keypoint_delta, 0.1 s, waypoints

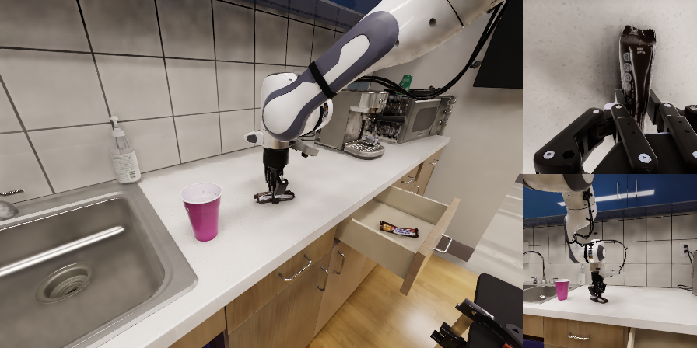R 46 340 559, 1 100 0, 30 0 -95, 27. Camera 541, 1 42 91, 100 -2 0

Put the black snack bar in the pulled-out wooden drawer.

R501498499501500495498500504
